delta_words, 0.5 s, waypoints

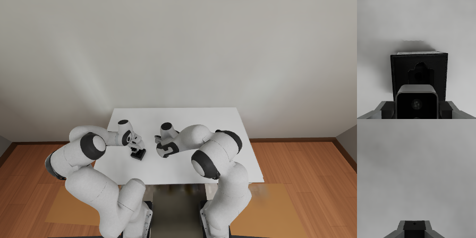R -54 1008 520, 1 100 0, 95 -1 -32, 0. L -328 1055 530, 11 97 -22, 93 -18 -33, 42. Camera 1154, 2 78 62, 100 -2 0

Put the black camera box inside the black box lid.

R right 15 up 6 near 9 cw 1 tipleft 1 open 2 L right 19 down 5 near 7 ccw 1 close 3
